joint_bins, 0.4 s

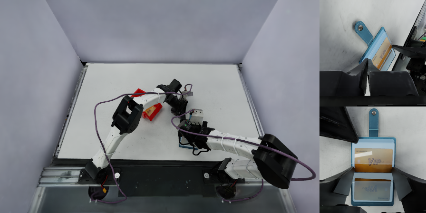R joints 50 76 32 -19 39 50, 227 -163 29, 70 -13 -70, -16 -99 2, 84. L joints -42 144 118 -41 46 -11, 306 -135 23, -28 -71 -64, -53 -45 72, 0. Camera -110 8 857, 51 0 -86, 0 -100 0

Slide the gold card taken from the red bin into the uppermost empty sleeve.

124 130 128 134 127 123 195 128 129 130 126 128 128 0
